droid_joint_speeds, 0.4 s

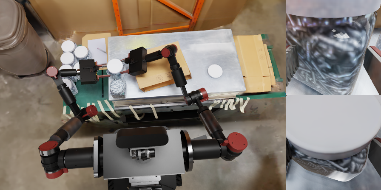R joints 161 -104 -103 -46 55 87 -54, 494 85 271, 8 80 -60, 100 -9 1, 67. L joints -127 -103 64 -85 -56 114 71, 490 182 234, 10 -96 -25, -99 -10 0, 56. Camera -6 -3 1303, 29 -2 -96, -7 -100 0

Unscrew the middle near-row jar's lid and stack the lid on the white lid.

[0.20, -0.06, 0.22, 0.49, -0.02, 0.09, -0.44, 0.29, 0.00, 0.00, 0.00, 0.00, 0.00, 0.00, 0.00, 0.00]
